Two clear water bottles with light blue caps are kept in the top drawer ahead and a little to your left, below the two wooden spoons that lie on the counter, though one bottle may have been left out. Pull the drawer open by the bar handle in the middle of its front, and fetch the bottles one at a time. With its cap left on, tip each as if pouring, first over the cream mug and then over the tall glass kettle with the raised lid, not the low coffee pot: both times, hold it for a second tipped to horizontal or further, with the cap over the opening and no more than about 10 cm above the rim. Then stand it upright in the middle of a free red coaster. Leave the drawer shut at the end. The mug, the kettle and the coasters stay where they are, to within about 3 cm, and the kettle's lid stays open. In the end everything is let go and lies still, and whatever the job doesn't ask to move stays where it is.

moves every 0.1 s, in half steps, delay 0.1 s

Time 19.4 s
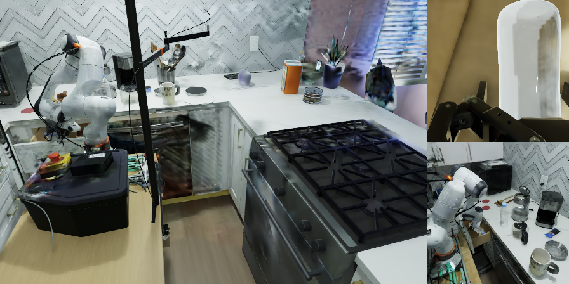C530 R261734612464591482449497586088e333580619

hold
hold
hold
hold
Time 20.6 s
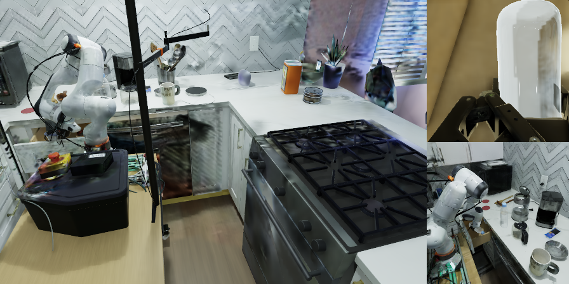C530 R260734612463591482449497586060e333581620

R502498499500500500460
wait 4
R501492498501500498490
R503484497501500496490
R506468492502500491490
R508454492505498488490
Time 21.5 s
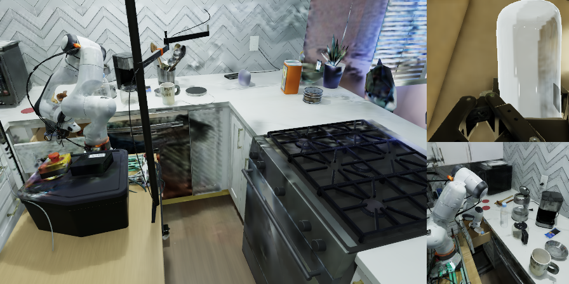C530 R260734612464591481449498586060e331579616

R512438490508498483490
R514426490510498483490
R516416489511500480490
R518410491511500480490
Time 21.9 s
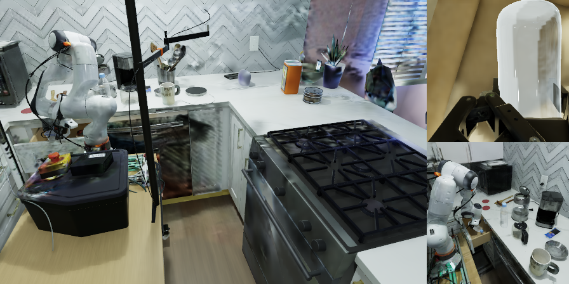C530 R260727610471594481449501586060e326569601

R524406489511498480490
R528402490511498480490
R530398489511500478490
R528394490511500478490
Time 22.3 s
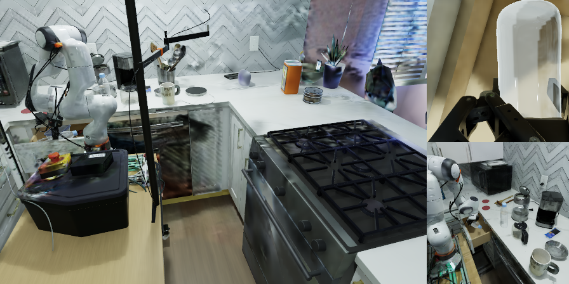C530 R262714607480597483448504586060e328560578

R528386490509500481490
R526382489510500485490
R524372489511498487490
R523366487513498488490
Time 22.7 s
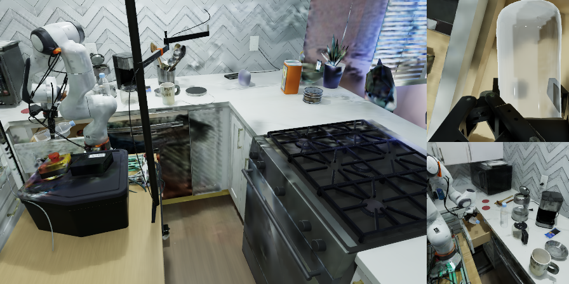C530 R265699604490598485449508586060e337556556

R523348492512498490490
R518332497509498495490
R555352518504490499490
R595378534499482498490
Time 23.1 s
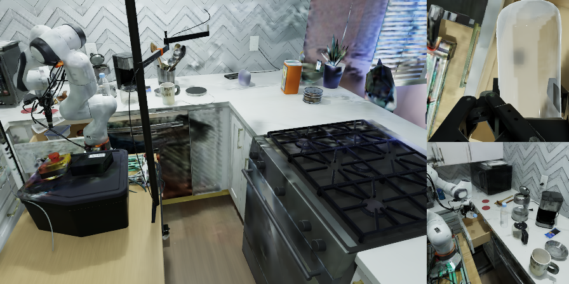C530 R270678603496599488450509586060e348559535

R638414548495474497490
R663440554493468498490
R676456558491466498490
R680460557491464498490
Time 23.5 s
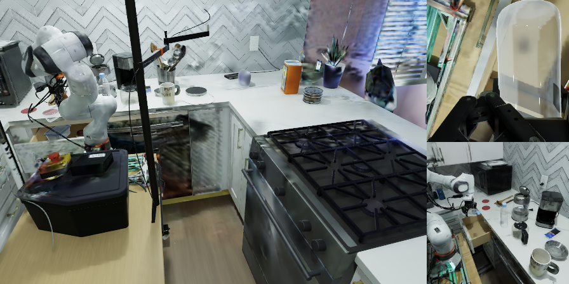C530 R293667609502599485442514580060e355564524

R680460557489464499490
R678458556489464499490
R676458558489462499490
R676456558489462497490
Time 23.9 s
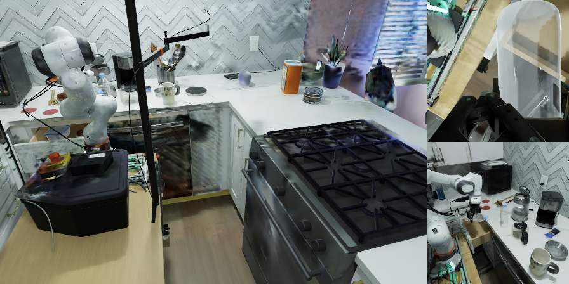C530 R322662617509598481432520570060e356566520

R675454561489462497490
R676450565489462497490
R677450569486462496490
R680452570484464496490
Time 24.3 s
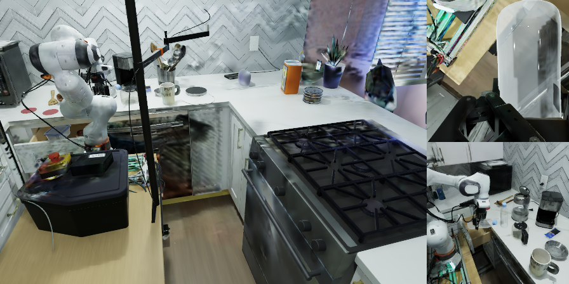C530 R350656623516597479423525558060e354566521

R683454573484464494490
R685454575482464495490
R688454576482462495490
R689456580482462495490
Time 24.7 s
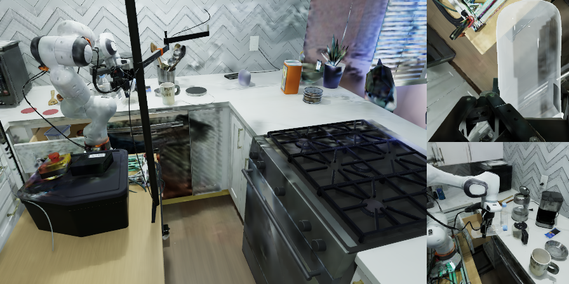C530 R377650630523595477416531545060e353562528

R692458583484462494490
R695460587485462492490
R683462588479464493490
R670462587474466495490
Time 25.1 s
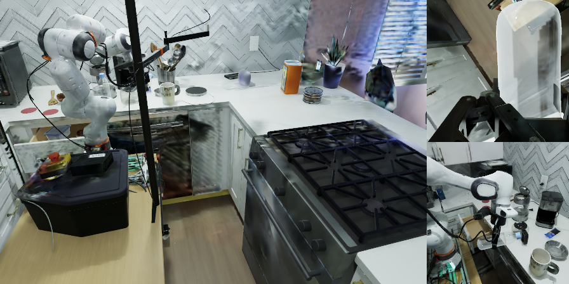C530 R403644637530592475412537531060e354558541

R631464590458472499490
R600466590445476503490
R566470587435482506490
R543474588431486507490
